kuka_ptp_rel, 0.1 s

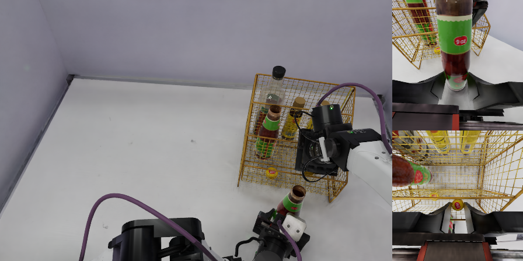R joints 13 88 64 -35 10 15, 353 -245 109, 55 -6 -84, -9 -100 1, 33. L joints -80 136 67 68 -55 -1, 235 -185 50, 91 -41 -1, -41 -91 -1, 53. Camera -107 -1 777, 64 7 -77, 10 -100 0

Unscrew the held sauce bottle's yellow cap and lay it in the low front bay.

R: PTP_REL {A1 0.01, A2 0.23, A3 -0.66, A4 0.78, A5 0.01, A6 0.01}
R: GRIP(0.0)
L: GRIP(12.9)
